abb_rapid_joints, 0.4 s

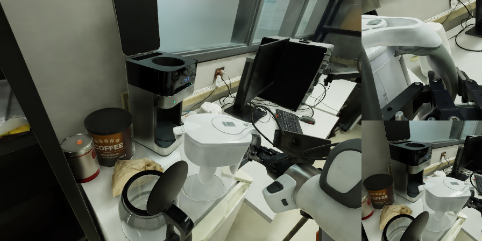R joints 61 10 -29 -153 -98 114 -5, 469 33 168, 70 -66 -27, -71 -68 -20, 23. Camera 430 520 523, 46 -70 -55, -80 -59 8
MoveAbsJ [61.4,9.6,-29.4,-153.4,-98.3,114.1,-4.6], vmax, fine, tool0;
g_MoveTo 22.7;

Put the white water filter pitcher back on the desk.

MoveAbsJ [58.8,-7.2,-33.4,-160.7,-104.4,109.9,-12.7], vmax, fine, tool0;
g_MoveTo 0.0;
